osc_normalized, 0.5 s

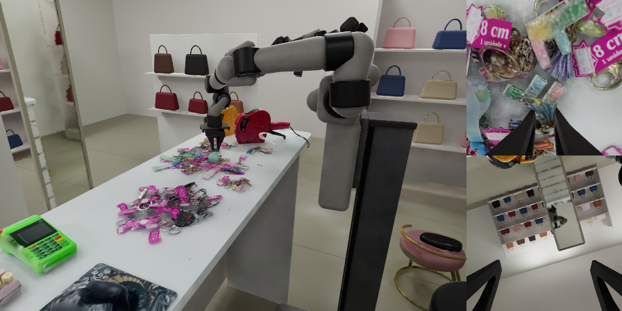R 276 -248 343, 93 1 -37, 10 95 30, 89. L 430 -45 19, -1 0 -100, -81 -59 0, 17. Camera -7 964 413, 32 -88 -36, -94 -34 0

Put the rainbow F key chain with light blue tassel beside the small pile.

[0.000, 0.000, 0.000, 0.000, 0.000, 0.000, -0.99, 0.007, 0.006, 0.252, -0.002, -0.005, 0.001, 0.72]
